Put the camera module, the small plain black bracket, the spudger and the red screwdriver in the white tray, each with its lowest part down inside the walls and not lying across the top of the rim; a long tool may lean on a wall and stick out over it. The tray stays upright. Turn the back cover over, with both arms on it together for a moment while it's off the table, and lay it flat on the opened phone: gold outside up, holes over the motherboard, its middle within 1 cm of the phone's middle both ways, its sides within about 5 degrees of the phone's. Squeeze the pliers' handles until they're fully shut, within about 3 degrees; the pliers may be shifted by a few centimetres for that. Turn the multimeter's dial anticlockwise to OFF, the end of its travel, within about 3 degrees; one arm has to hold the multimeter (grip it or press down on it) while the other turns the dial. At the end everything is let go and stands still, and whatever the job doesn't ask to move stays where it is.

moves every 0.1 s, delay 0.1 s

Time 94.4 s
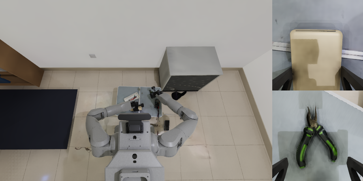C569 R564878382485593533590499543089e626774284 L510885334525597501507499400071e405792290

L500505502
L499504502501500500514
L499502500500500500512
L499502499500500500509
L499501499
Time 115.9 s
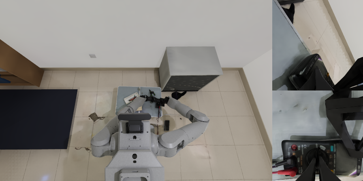C569 R578880349466594504513501599006e642759276 L579879363595532502529418450000e476797291

R500492500500500500506 L497504499
R502482501501501500511 L499499499
R504474501501501500507 L500494499
R511467502500501500520 L498483500
R516464505500501500516e514483486 L496473500
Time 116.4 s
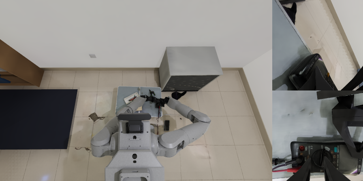C569 R577874346465594503512501599026e644756274 L578879362593537502533420450000e470799290

R518463506501502500524e514483485 L481468503500500497500
R519465504501502499516 L470464507500500495500
R513481496499501499509 L471470507500500495500
R507492498 L478480507500499497500
R502497501 L489485504
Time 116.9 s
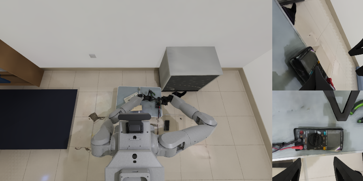C569 R583861349466594505513500599049e649749270 L565871363592538503534420450000e453804287

R501497502 L497482501499501496500
R501497502 L501480501500501495500
R501498501 L500480504500500495500
L497482505500500496500
L496485504500500496500
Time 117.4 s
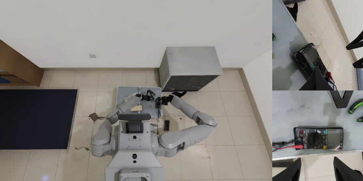C569 R583861349466594505514500599049e649749269 L563868362593537501533420450000e448804286

L496486503500500496500
L501486503500500496500
L503486503500500496500
L505486503500500496500
L506486503500500496500
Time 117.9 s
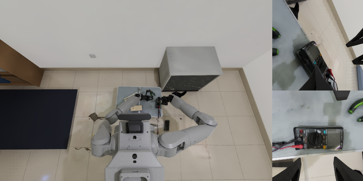C569 R583861349466594505514500599049e649749269 L561868362593537502533420450000e445804286

L505487503499500496500
L505488503499500496500
L504490502500500497500
L503494502
L502495501
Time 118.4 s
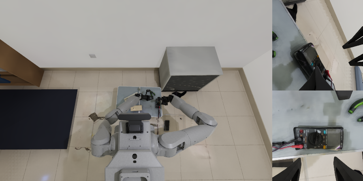C569 R584861349466594505514500599049e649749269 L562865363594535501531419450000e445804286

L501498501
hold
hold
hold
hold
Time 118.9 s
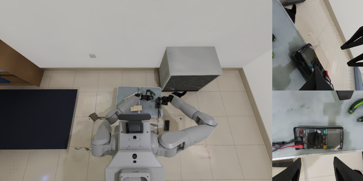C569 R584861349466594505514500599049e649749269 L562865363594535501531419451000e445804286

hold
hold
hold
hold
hold
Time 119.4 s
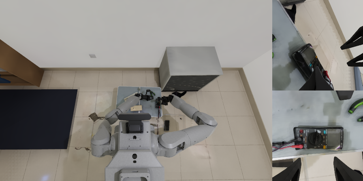C569 R584861349466594505514500599049e649749269 L562865363594535501531419451000e445804286

hold
hold
hold
hold
hold
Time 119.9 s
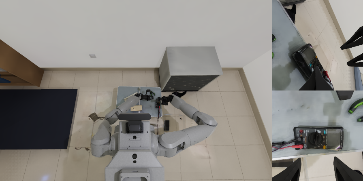C569 R584861349466594505514500599049e649749269 L562865363594535501531419451000e445804286

done
